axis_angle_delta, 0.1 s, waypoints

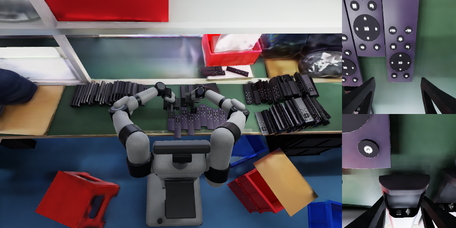R 524 -135 16, 35 -1 -94, 1 100 -1, 41. L 429 9 62, 0 -2 -100, 6 100 -2, 58. Camera -184 47 1194, 45 -3 -89, -4 -100 1

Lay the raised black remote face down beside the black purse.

right position: 0.0 -0.2 -0.2; rotation: 0.96 0.19 0.19 0.3; gripper: 5.0
left position: 0.5 0.5 -1.5; rotation: -0.36 -0.13 0.92 0.5; gripper: 5.8
